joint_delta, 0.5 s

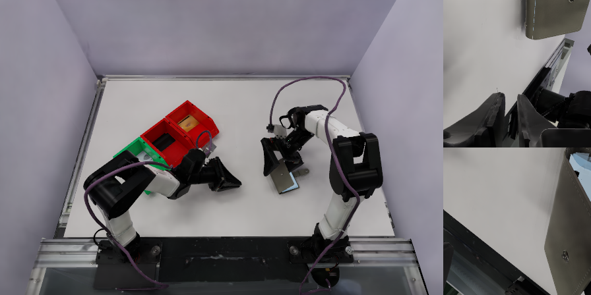R joints 9 107 74 -65 -32 -11, 252 -176 77, -20 51 -84, 27 -80 -54, 85. L joints -43 102 33 40 28 -76, 218 -42 59, 25 -86 -44, 14 -42 90, 11. Camera -166 12 948, 51 0 -86, 0 -100 0

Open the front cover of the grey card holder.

R577467469564479615499 L500500500500500500501
